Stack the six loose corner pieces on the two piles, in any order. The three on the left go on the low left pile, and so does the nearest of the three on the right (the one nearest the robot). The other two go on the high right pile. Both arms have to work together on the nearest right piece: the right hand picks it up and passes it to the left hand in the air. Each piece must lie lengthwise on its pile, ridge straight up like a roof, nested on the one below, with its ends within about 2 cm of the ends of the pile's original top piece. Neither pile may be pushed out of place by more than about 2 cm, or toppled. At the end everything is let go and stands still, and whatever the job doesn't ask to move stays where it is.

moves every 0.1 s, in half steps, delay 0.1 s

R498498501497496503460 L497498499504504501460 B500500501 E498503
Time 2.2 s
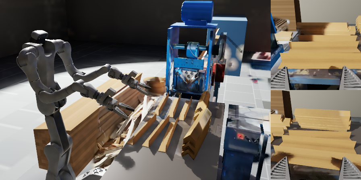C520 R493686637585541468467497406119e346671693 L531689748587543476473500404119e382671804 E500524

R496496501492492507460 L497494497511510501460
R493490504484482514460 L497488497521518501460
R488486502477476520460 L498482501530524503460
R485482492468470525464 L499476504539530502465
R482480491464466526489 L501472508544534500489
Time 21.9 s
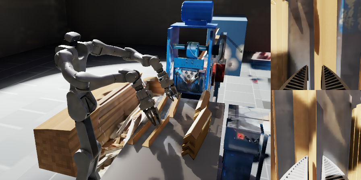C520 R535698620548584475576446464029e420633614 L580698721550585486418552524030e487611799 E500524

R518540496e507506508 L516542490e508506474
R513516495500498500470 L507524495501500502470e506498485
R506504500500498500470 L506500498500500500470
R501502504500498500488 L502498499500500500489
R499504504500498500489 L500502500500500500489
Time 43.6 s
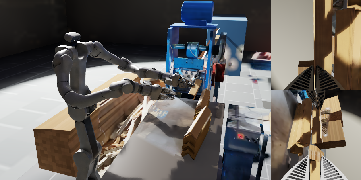C520 R562659645592528526532407485024e405662628 L612661706593516467484599504003e479635799 E500524

R455502437 L551516508497502486498
R460504440 L543520489497502491498
R469506454 L533518480498502494498
R478506467 L525516481499500496498
R487506488 L512508485
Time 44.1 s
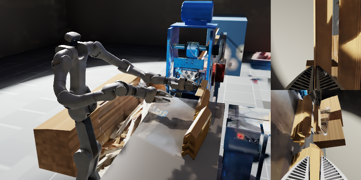C520 R553657631592528526533407485024e398659622 L624665709594506467494600501003e480637794 E500524

R495504498 L502504489
R497502503 L499502492
R497502503 L498502494
R497502503 L498502494
R497502503 L498502494
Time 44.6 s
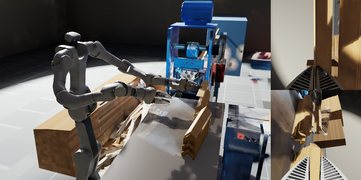C520 R552658629592528526533407485024e397659621 L625665708594505467494600501003e481637791 E500524

L499502496
hold
hold
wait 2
L502510499500502500509
L504520499499502498500
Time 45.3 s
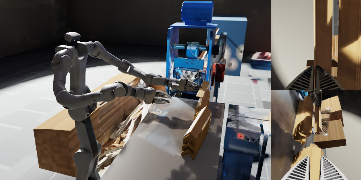C520 R552658630592529527533407485024e397659621 L625666707594506466495600501003e481637791 E500524

L503532501
L502540499497500499500
L496540501
L490538501
L487532505
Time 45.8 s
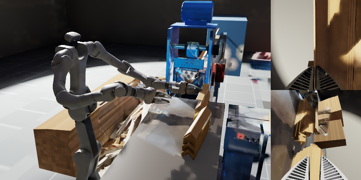C520 R552658630592529527533407485024e397659621 L625672707594503466497600500004e481639788 E500524

L484534508
L484540508502500506500
L486542509502498506509
L488544508503498508500
L488546508503498509500
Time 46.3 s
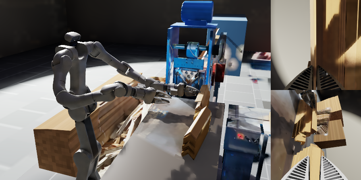C520 R552658630592529527533407485024e397659621 L622676708594503466497600500008e479641789 E500524

L492542507503500509509
L494542506503500509500
L492538507503500509514
L490532508501498510505
L486516509500498506500
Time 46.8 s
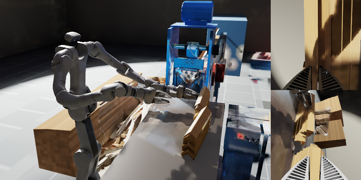C520 R552658630592529527533407485024e397659621 L621683708593509466491600503016e479642790 E500524

L481508513502498506500
L488506515
L498502511
L503502509
L503502508
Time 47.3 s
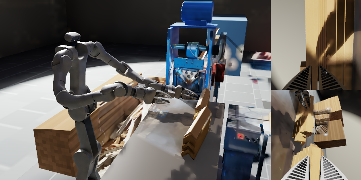C520 R552658630592529527533407485024e397659621 L618684709593512466488599504014e478642792 E500524

L502502506
L501502504
hold
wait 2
L485492505501500504512
L472484510503500508512
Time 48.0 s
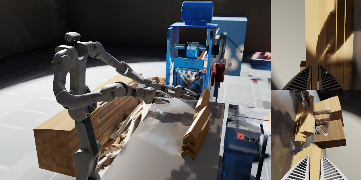C520 R552658630592529527533407485024e397659621 L618684709593513467487599504017e477642794 E500525

L450468520504500511507
L431458528505500515500
L425452533506500517500
L425454533508500518500
L443462524507500513500
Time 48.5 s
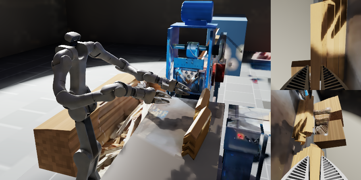C520 R552658630592529527533407485024e397659621 L603676714591527467474596508025e474637808 E500525

L460468518505500507500
L480482509
L495492504
L502496499
hold
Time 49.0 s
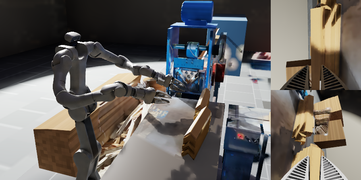C520 R552658630592529527533407485024e397659621 L596672718589533468469595511025e472632814 E500525

hold
hold
hold
hold
hold
hold
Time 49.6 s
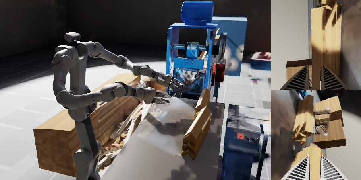C520 R552658630592529527533407485024e397659621 L596671717589532468469595511025e473632814 E500525

hold
hold
hold
hold
hold
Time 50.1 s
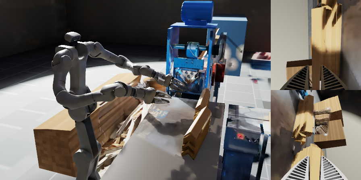C520 R552658630592529527533407485024e397659621 L596671717589532468469595511025e473632814 E500525

hold
hold
hold
hold
hold
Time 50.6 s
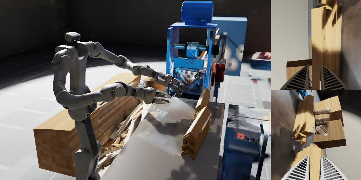C520 R552658630592529527533407485024e397659621 L596671717589532468469595511025e473632814 E500525

done
